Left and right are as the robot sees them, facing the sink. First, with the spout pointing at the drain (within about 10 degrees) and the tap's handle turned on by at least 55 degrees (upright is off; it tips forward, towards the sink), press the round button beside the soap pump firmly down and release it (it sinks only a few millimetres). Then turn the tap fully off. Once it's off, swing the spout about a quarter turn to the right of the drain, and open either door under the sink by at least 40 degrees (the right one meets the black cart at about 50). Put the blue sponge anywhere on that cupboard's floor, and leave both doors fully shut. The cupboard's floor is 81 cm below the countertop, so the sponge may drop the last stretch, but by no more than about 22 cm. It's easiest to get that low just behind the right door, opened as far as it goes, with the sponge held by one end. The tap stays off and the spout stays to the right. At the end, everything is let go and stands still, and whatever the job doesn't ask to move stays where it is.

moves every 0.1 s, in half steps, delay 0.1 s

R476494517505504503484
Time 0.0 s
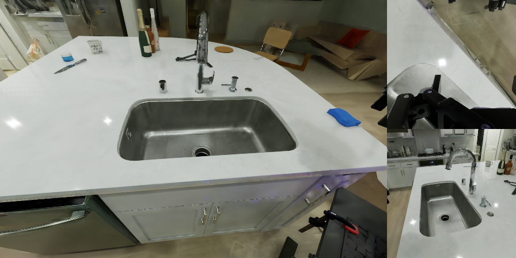C543 R610557323492600498442494419089e685493226

R450488535511508509484
R428482550516512512486
R433482542511512509495
R427480542512512511500
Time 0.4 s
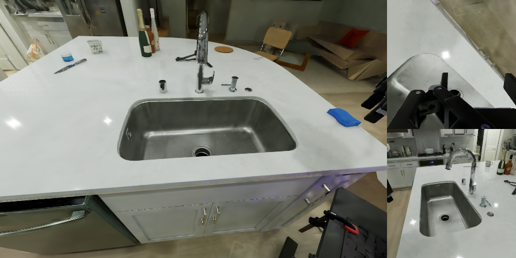C543 R606556327489599504440496420073e684492227

R422476547512514511500
R413474555514516514500
R427478542512514511500
R425478545512514511500
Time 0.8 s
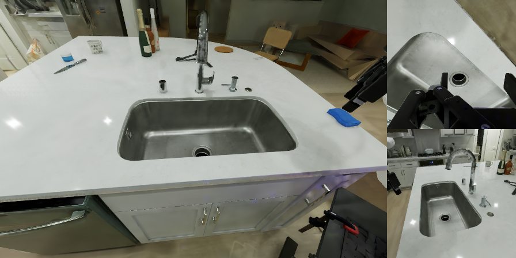C543 R596554334484598512436499424073e680490230

R422478547512514512500
R415474554514514514500
R429478542510512513500
R425478545512512512500
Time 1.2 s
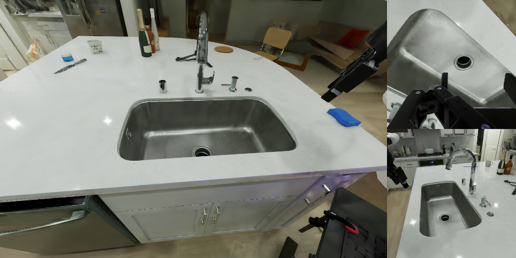C543 R585551341480595522431502428073e675488234

R422478549512514512500
R413474555514516514500
R430480546512512511500
R430480550512514511500
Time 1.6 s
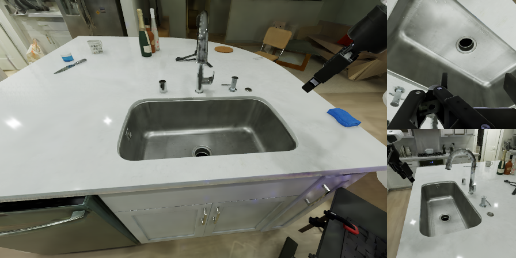C543 R576548347475593528427502431073e671486237

R429478554514514510500
R422474563518516512500
R439480553515514506500
R437482557515514506500
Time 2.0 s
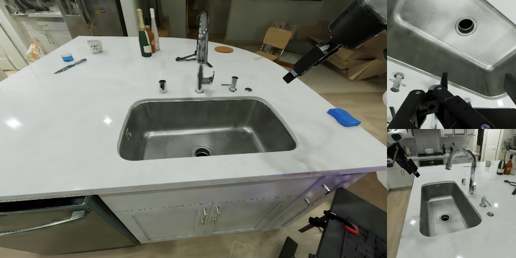C543 R566546353471589535424501435073e665485242

R434480562517516508500
R425474569519516509500
R439480557515514508500
R435480557515514508500
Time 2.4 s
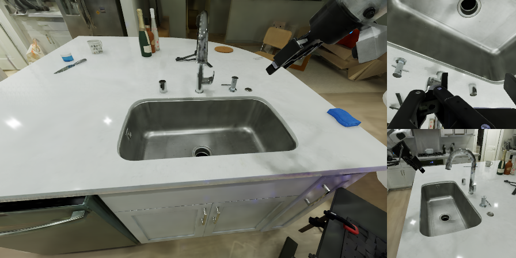C543 R555543360469584545419502441073e658484247

R432478562516514510500
R423474567518516512500
R437480555515512508500
R433480558515514508500
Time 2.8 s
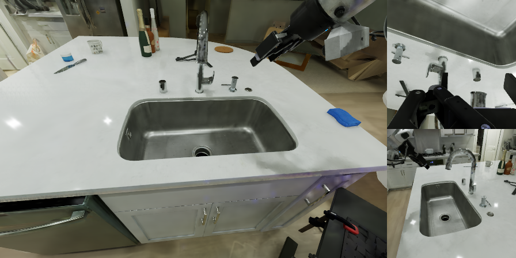C543 R547541366468580552416502445073e653484251

R430478562516514510500
R424474565518514512500
R433478558516512510500
R439482553514512510500
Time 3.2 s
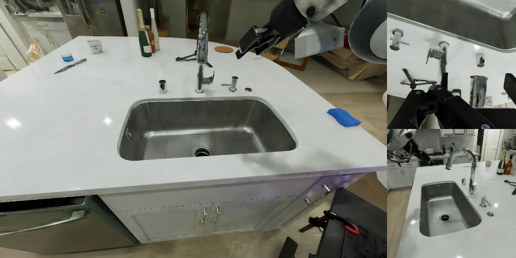C543 R538538373468574559413502450073e647484257

R446482548511510509500
R451482543511510509500
R457482538509508507500
R462484534509506507500
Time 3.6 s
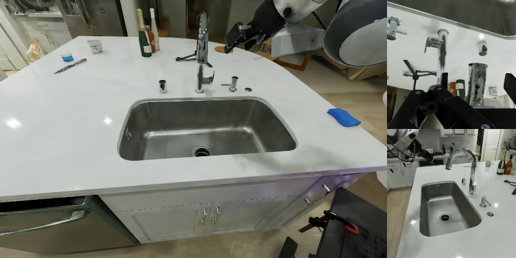C543 R531537378468570564411501455073e642486263

R468486531507506505500
R473488526507504505500
R475490524507504505500
R477490521507504505500
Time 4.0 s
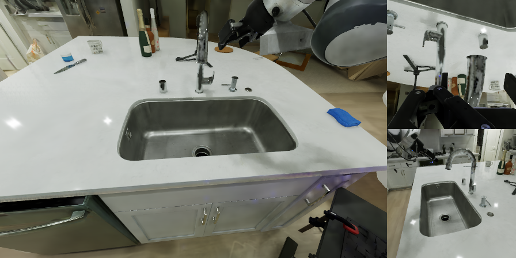C543 R527535381468567567410501456073e639487266

R477490521507504505500
R480490517506504503500
R484492512
R487494510
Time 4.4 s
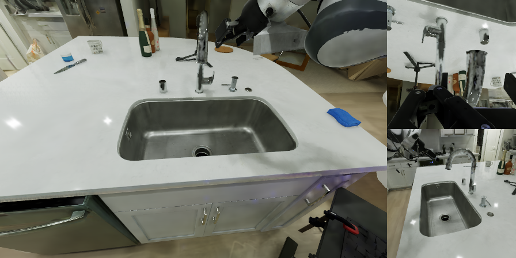C543 R525535383468565569409500458073e638487268

R491494507
R493494507
R495494505
R495496505
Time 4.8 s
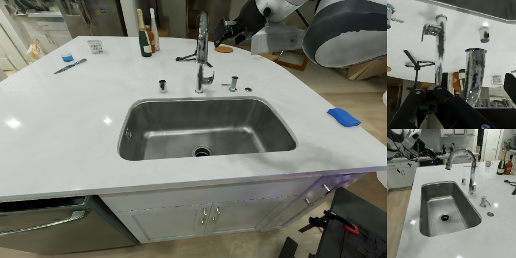C543 R524534384468565569409500458073e637488268

R496498503
hold
hold
hold
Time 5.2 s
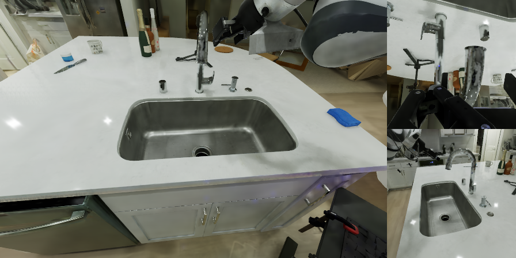C543 R524534384468564570409500458073e637488269

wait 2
R492492527504504501500
R479484553511506505500
R468478577517510506500
R471484571515508506500
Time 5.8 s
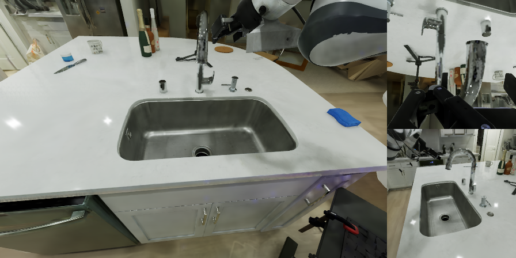C543 R522532387469561573408501460073e635489271

R466484577515508506500
R461482582515508508500
R456474589517510510500
R461480568513506506500
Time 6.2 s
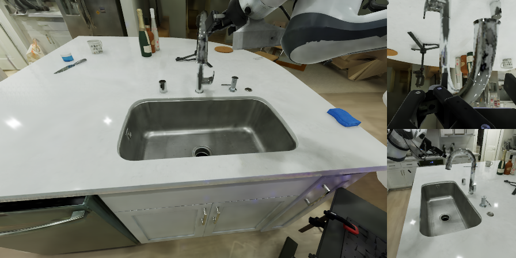C543 R519530398471555579406501465073e630492277

R458488573511506505500
R458490576510504503500
R462492574508504503500
R463496580506502501500
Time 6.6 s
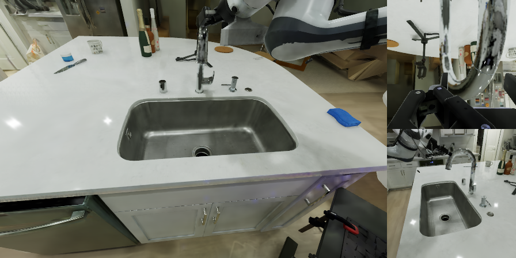C543 R515528409471550582405500467073e625498284

R463500580
R467502569
R487502554
R506502542
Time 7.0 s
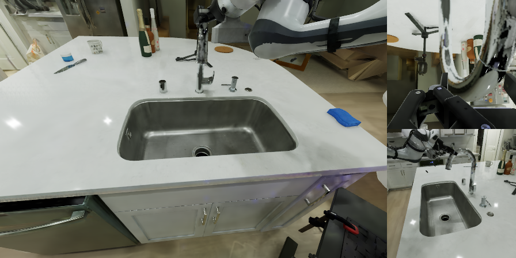C543 R511528420472547584405499469073e619505291

R512498527
R518496516
R521496509
R528498510
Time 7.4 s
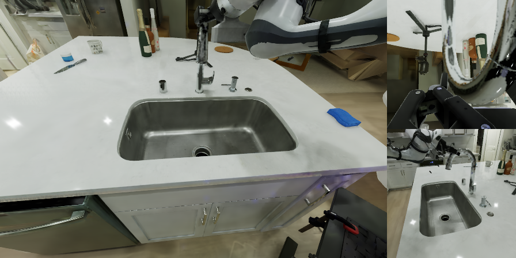C543 R512528423473547584405499470073e618507294

R530498510
R534498509
R537500507
R543502506
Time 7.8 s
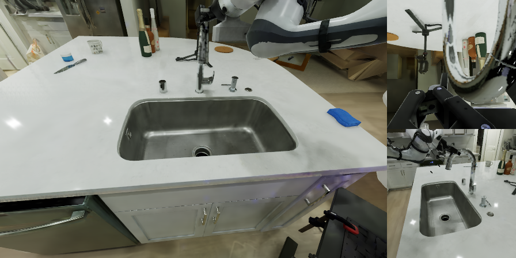C543 R513528423472546584405498469073e619507294

R547502506
R549504505497498494500
R547504504497500494500
R543504502497500494500
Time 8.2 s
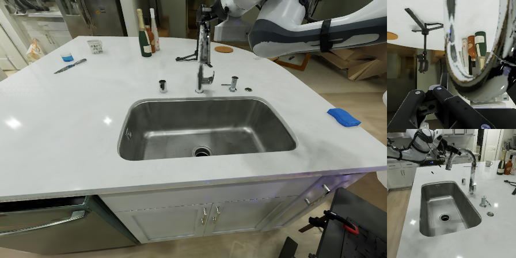C543 R514527424471546584405498468073e619506294

R541504502497500494500
R539504503497500494500
R536504501497500494500
R535506501497500494500
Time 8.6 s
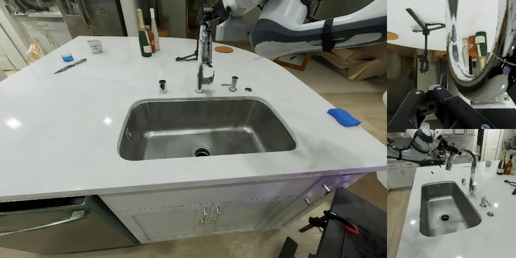C543 R515527424471546584405498468073e620506294

R524506501
R514508498
R502508498
R494508497
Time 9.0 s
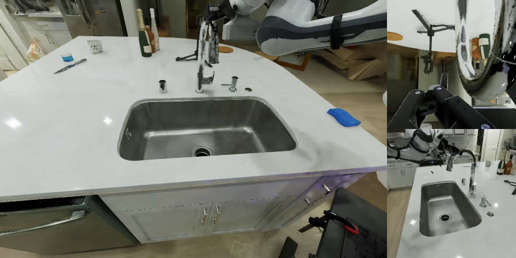C543 R520527425472547584405500469073e622504292

R489508495
R489508495
R489508495
R489508495
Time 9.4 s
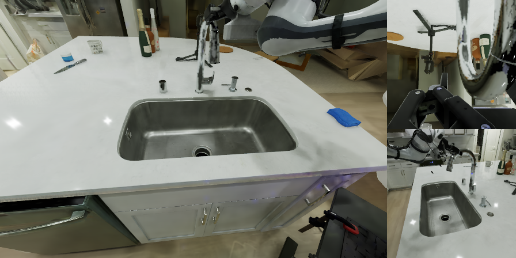C543 R520527425473547584405500469073e622503292

R490504497
R490498497
R490494497
R490494497
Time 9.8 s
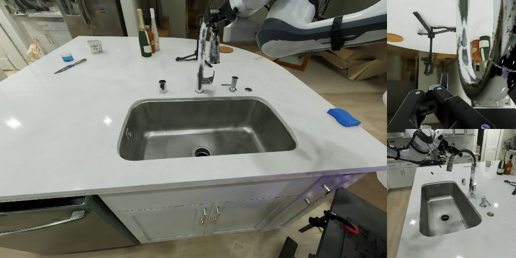C543 R520529425473548584405501469073e622503292

R490498469500496500490
R490502439498494500490
R492504410498492500492
R501500417498494500500
R512500410498494502500
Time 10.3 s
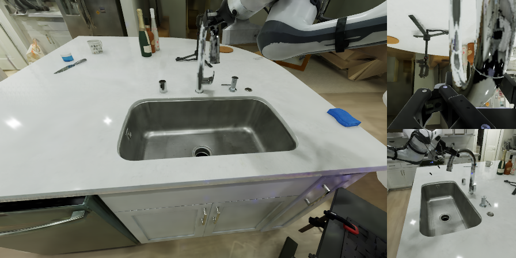C543 R518530419471549582406501466063e623501289

R519504404498492502500
R522510394498492502500
R522508412500494502500
R540522426498492500500
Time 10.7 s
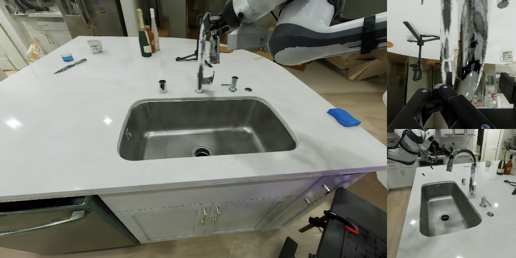C543 R518532406467551579408501461063e628495282

R557536442496490501500
R570552450494486499500
R560540463496490499500
R563542475496488499500
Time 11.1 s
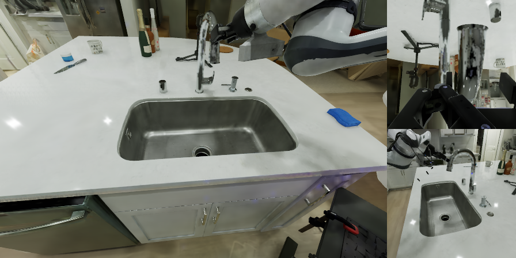C543 R524538400464554576410501457063e632492278

R564542481494488499500
R571550486494486497500
R559540490494488497500
R558542498496488499500
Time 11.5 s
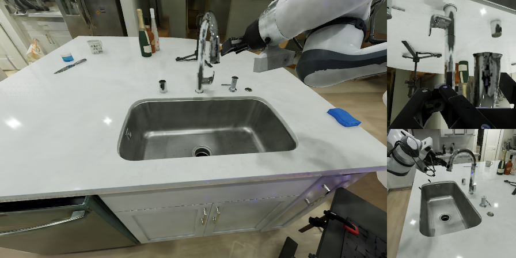C543 R534547399461558572412501452063e637490276

R555544502496486499500
R556552510496484499500
R543540506498486498500
R527540522500488500500
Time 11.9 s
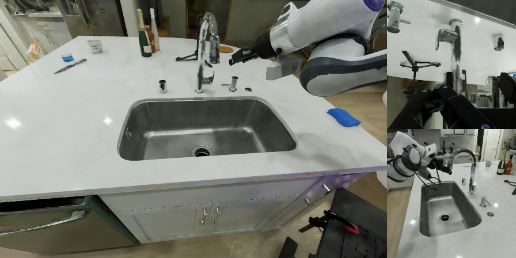C543 R542555401458561568415500447063e639490277

R511540539500488502500
R504548558500488502500
R498538555503490504500
R487534568505490505500
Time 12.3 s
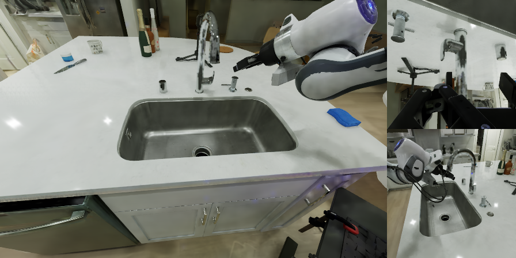C543 R547562406456562565418500443063e639491281

R475526580507492507500
R469524593507492507500
R467516581505494507500
R465518586505492507500
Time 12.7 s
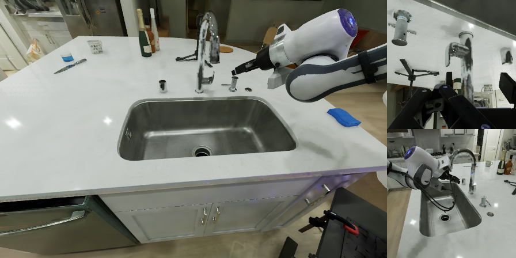C543 R547569414454562564419501441063e639496290

R466520592505492509500
R466524602507492509500
R472518587505494509500
R470520591505494509500
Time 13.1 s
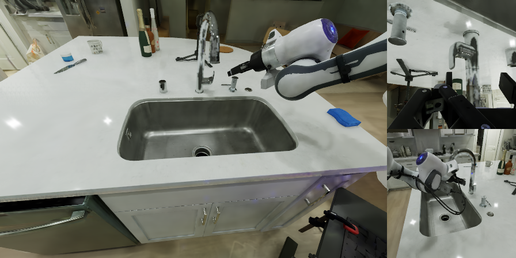C543 R545574425451561563421501438063e639503300

R469520593507494509500
R469520599507494509500
R474516588505496507500
R475516582505496507500
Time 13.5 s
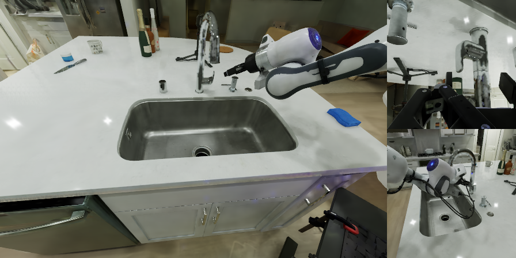C543 R543579435448558563423501436063e638512310

R478512576505496505500
R481508567505496505500
R484506561
R487502554
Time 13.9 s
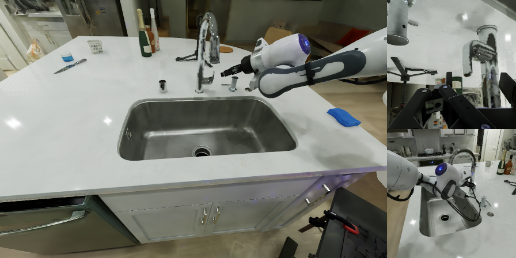C543 R541583443446557562424500435063e638521316

R490500548
R490498542
R491496538
R493498535
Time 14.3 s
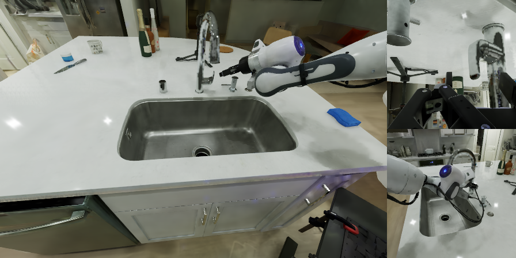C543 R540585448446556562425500434063e637526320

R493498533502498502500
R492496529
R493494525
R497492521
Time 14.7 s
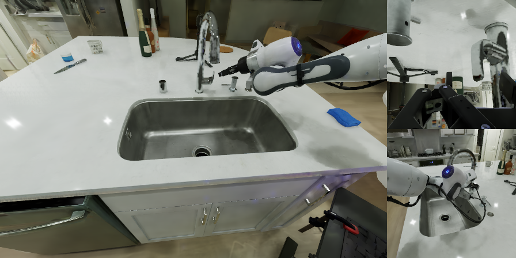C543 R539586450445556562425500434063e637529321

R500490518
R500490516
R500490514
R502492512
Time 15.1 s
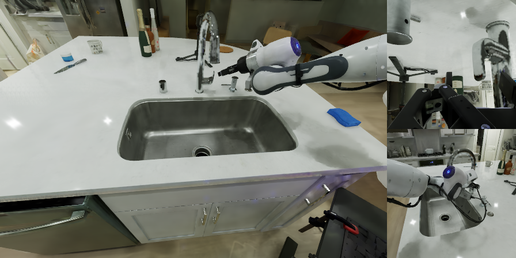C543 R539586451445556562425500434063e637531322

R501496508
R501500504
hold
hold
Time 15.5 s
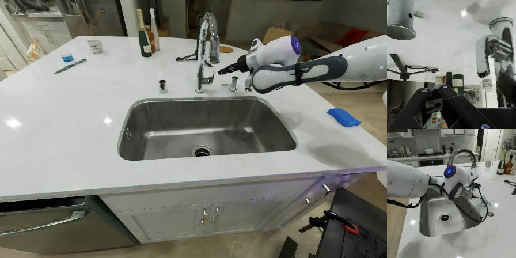C543 R539585453445555562425500433063e637532322

hold
hold
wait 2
R493496523505502505460
R487492548510504511460
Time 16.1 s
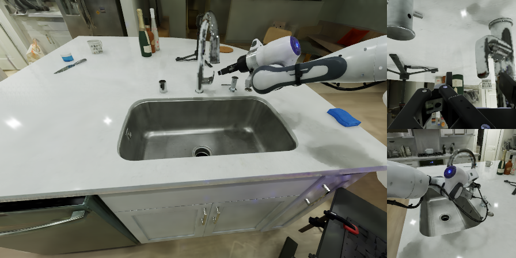C543 R539585453444555562425500433062e637533323

R479492568514504512460
R471498579516504514460
R466510573514502510460
R467520567511500507468
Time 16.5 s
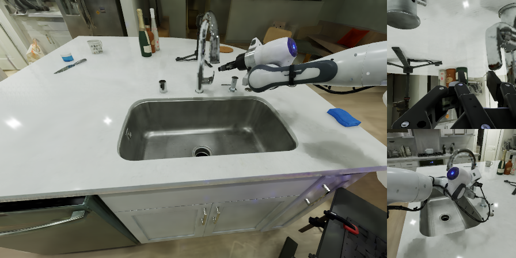C543 R537583460443550565424498435028e634541325

R467522551508500503477
R466520535508500501486
R466516519506500501495
R464514505506500501500
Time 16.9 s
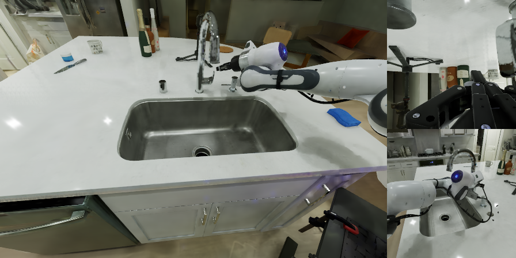C543 R533587466443548567424498435000e627554326

R469510496
R472510490
R480508487
R484506486
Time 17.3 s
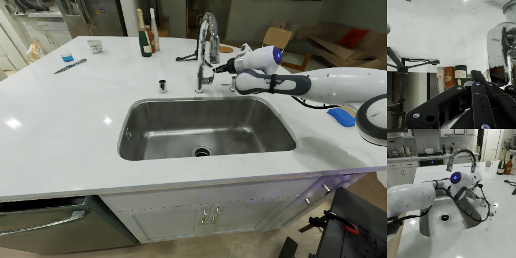C543 R529589465442547567424498435000e623560325

R487504478
R485504466500500498500
R485504452493502493500
R485504437486502486500
